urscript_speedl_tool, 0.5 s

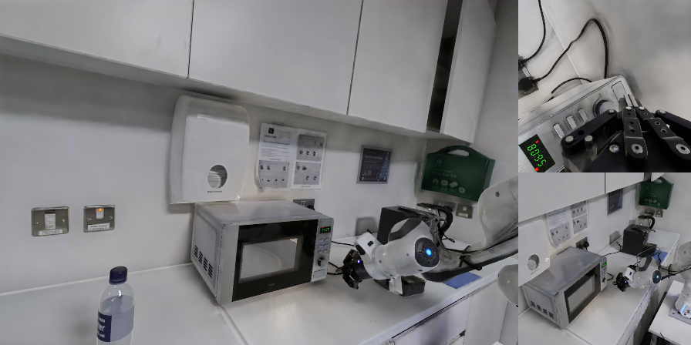R 322 400 834, -30 56 77, -14 77 -62, 0. Camera 484, 1 10 99, 99 -10 0

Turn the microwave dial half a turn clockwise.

speedl(in_tool([0.013, -0.006, 0.020, 0.29, 0.05, -1.91]), a=5)
rq_move(255)
